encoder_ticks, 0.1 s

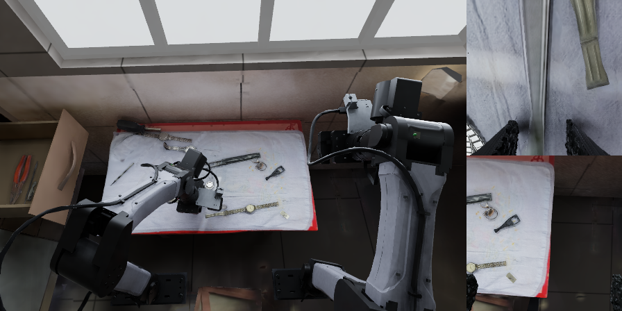R joints -13 78 98 -84 -7 -13, 280 -272 297, 44 2 -90, 1 -100 -1, 94. L joints -25 96 51 -42 5 74, 243 99 11, 1 -11 -99, -99 16 -3, 36. Camera 7 -25 821, 45 0 -89, -3 -100 -2
1903,2937,3159,1096,1973,1906,94,1767,3136,2632,1565,2106,2888,36

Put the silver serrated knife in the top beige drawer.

1903,2937,3159,1096,1973,1906,94,1769,3165,2661,1558,2098,2903,36
